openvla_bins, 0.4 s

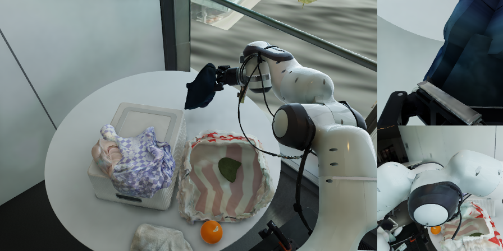R 71 -203 1223, -86 1 51, -35 71 -61, 88. Camera 969, 0 -65 -76

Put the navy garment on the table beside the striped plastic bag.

128 131 132 129 127 129 255
